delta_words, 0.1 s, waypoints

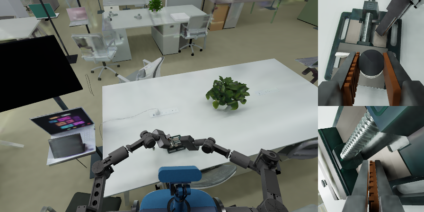R 160 1097 561, -64 71 30, 64 71 -30, 0. L 78 1020 548, 59 76 26, 40 0 -92, 18. Camera 1137, 0 75 67, 100 0 0

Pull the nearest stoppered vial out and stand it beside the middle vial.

R right 1 tipaway 0 L left 47 down 28 near 23 ccw 1 close 7
